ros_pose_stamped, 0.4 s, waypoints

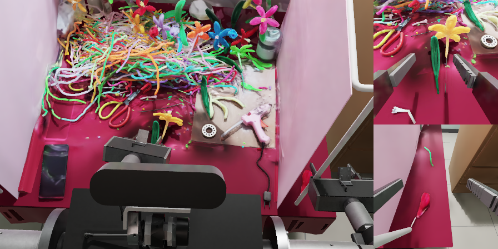R 315 -408 133, 78 -1 -62, 0 -100 2, 92. L 409 86 86, 71 -12 -70, -18 -98 -1, 57. Camera -122 -40 1166, 47 2 -88, 4 -100 0
right_pose: {position: {x: 0.3149, y: -0.4078, z: 0.1326}, orientation: {x: 0.901, y: 0.003, z: 0.434, w: 0.009}}
right_gripper: {position: 0.0920}
left_pose: {position: {x: 0.4092, y: 0.0861, z: 0.0861}, orientation: {x: 0.917, y: -0.085, z: 0.388, w: 0.029}}
left_gripper: {position: 0.0567}

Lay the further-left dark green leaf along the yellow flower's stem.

left_pose: {position: {x: 0.4092, y: 0.0862, z: 0.0880}, orientation: {x: 0.917, y: -0.085, z: 0.389, w: 0.029}}
left_gripper: {position: 0.0575}
